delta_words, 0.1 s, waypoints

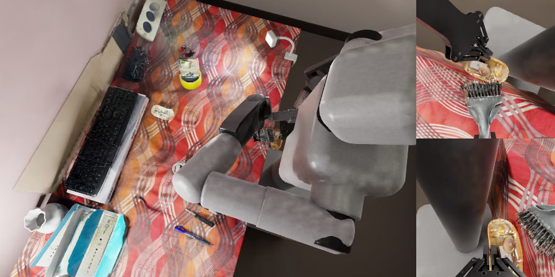R 320 1048 333, -36 64 -68, -91 -9 41, 2. L 185 985 325, 13 99 1, 11 0 -99, 16. Camera 1025, 0 95 30, 100 0 0

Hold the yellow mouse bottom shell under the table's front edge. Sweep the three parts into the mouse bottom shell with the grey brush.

R right 0 tipaway 0 close 2 L right 9 up 1 away 1 tipleft 1 close 16
